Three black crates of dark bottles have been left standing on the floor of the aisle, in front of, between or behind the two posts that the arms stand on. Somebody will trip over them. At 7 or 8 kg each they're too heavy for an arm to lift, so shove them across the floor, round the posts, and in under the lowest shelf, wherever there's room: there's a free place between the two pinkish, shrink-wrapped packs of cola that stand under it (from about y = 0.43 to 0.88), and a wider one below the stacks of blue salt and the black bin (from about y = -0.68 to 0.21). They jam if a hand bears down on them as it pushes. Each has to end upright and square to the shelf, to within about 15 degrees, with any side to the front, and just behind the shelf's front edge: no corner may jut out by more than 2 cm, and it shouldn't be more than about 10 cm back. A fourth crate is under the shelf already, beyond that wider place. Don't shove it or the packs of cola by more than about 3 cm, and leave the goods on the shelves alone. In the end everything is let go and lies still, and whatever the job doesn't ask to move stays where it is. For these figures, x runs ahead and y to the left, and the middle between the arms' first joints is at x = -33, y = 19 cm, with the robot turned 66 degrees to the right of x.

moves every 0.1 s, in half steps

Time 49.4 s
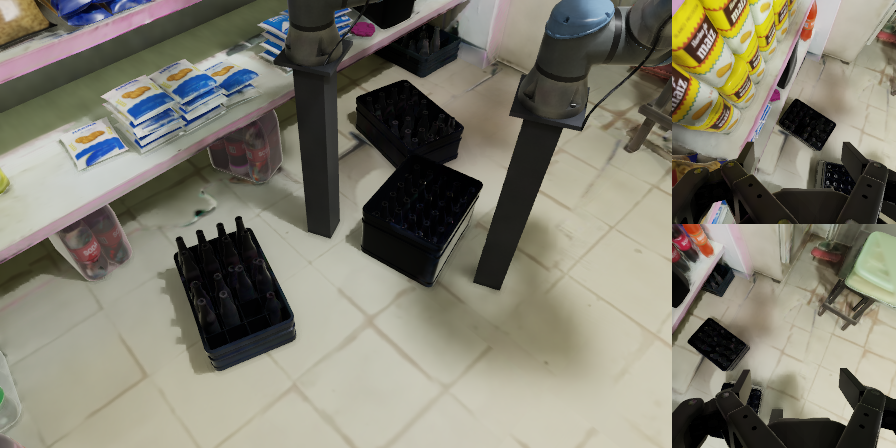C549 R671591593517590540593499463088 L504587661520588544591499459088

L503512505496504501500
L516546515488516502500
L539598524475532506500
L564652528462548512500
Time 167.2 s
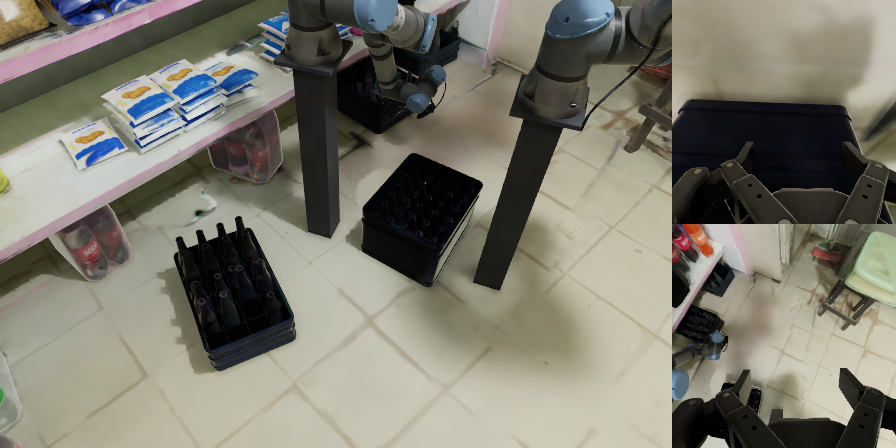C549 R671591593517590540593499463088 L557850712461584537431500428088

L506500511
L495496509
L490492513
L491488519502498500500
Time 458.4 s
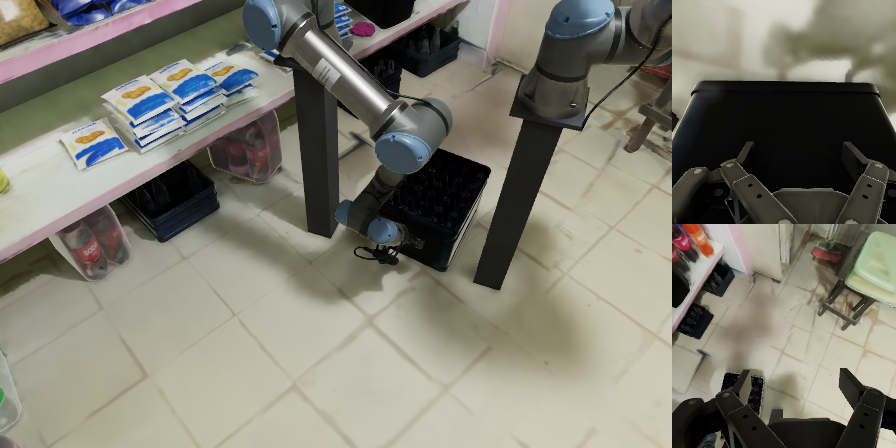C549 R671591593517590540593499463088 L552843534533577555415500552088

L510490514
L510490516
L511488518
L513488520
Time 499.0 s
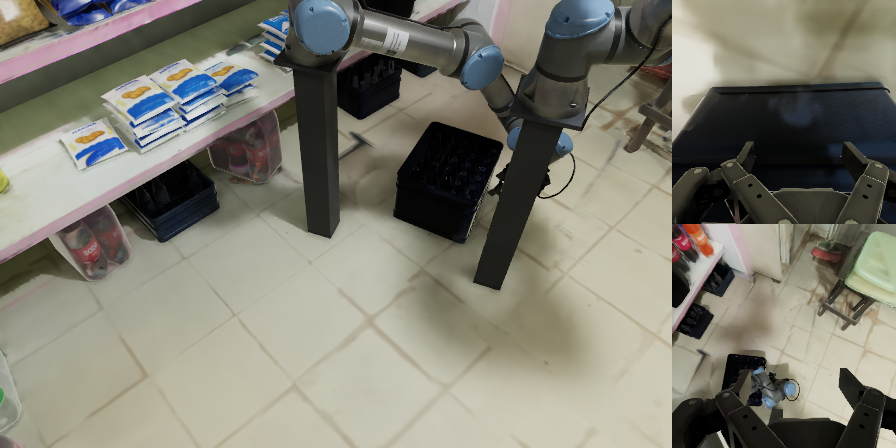C549 R671591593517590540593499463088 L630834582454585525453500412088

L502500500
L494500501502500502500
L481498505
L489496508
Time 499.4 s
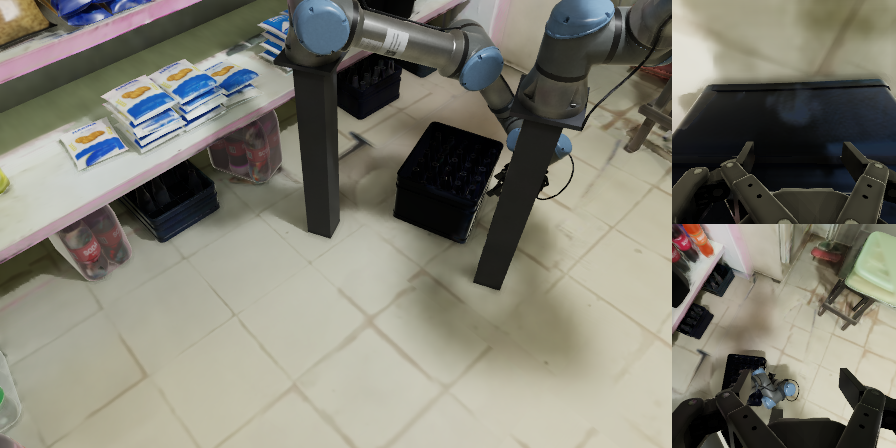C549 R671591593517590540593499463088 L629835582453585525453500412088

L487496508
L482496511
L476496512
L472498514
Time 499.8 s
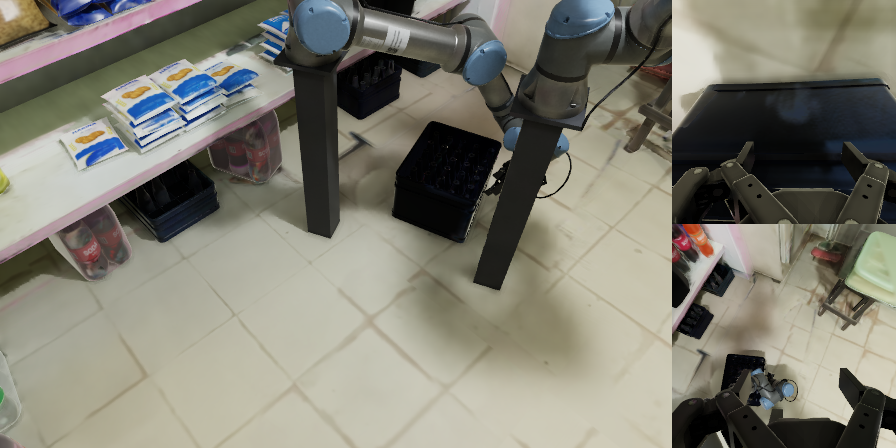C549 R671591593517590540593499463088 L627834583454585526453501412088

L478500511
L500500500500500500500
L500500500
L533502495
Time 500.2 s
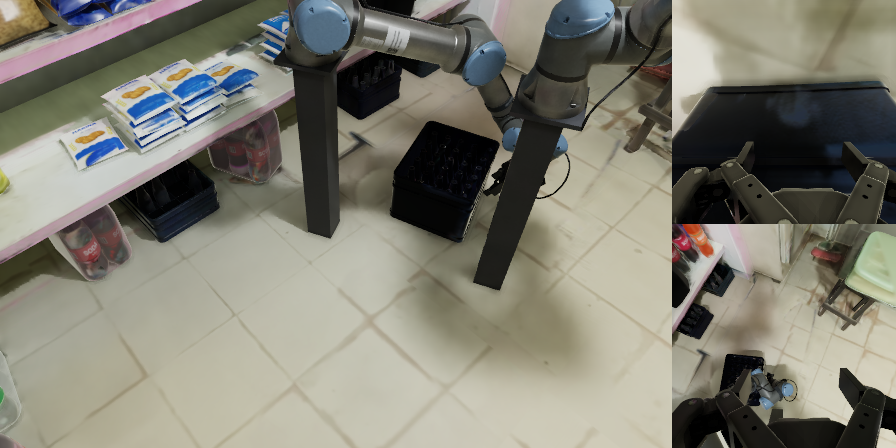C549 R671591593517590540593499463088 L628834583454585526453501412088

L525496496
L507500497
hold
L494500501500500502500
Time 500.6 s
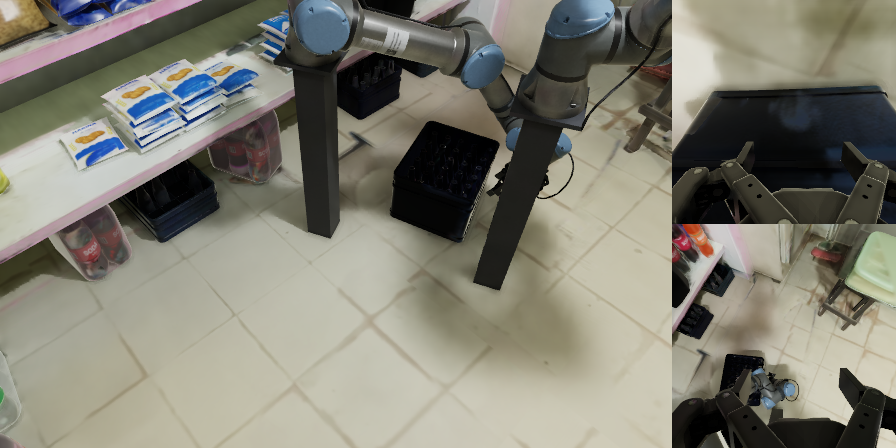C549 R671591593517590540593499463088 L629834582454585526453501412088

L489498504499500504500
L485498508
L482496509
L486496510
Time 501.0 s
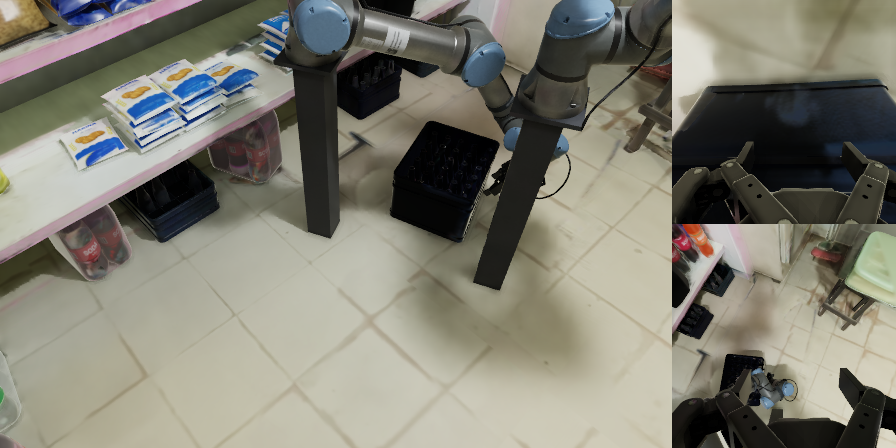C549 R671591593517590540593499463088 L626835583452584525453500412088

L487494508
L486496510
L482496511
L500500500500500500500
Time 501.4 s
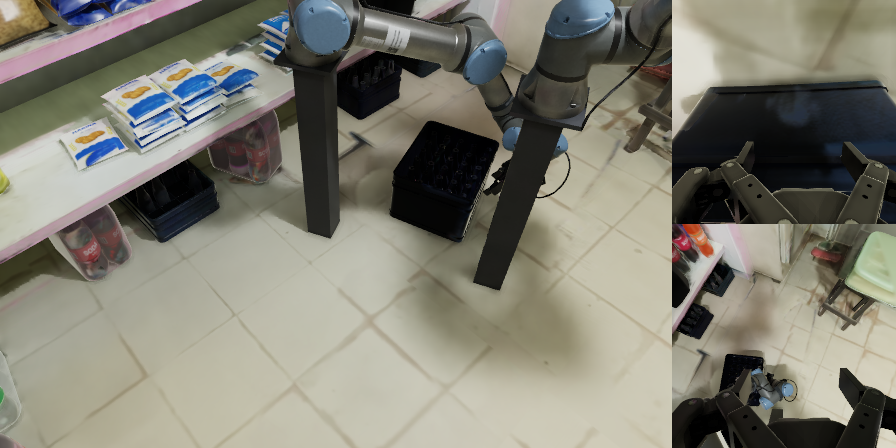C549 R671591593517590540593499463088 L626834583454585525452500412088

L500500500
L508496503
L512498502
hold
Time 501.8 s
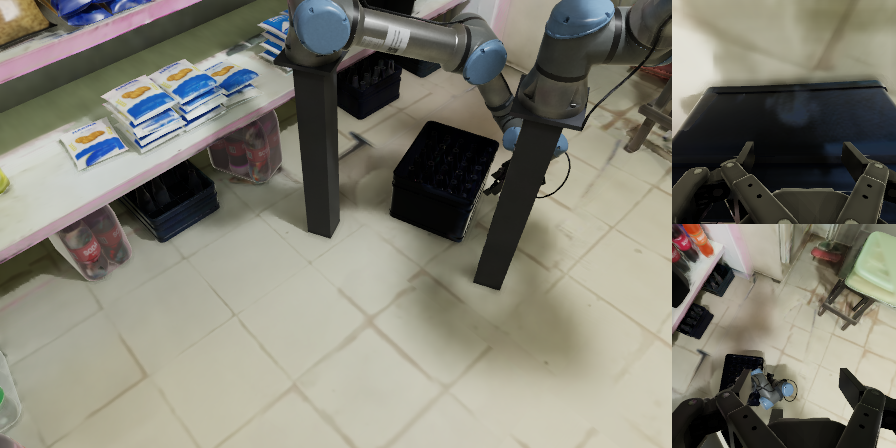C549 R671591593517590540593499463088 L626834583454585525453500412088

L493500503
L487498506502500502500
L483498507
L486494510
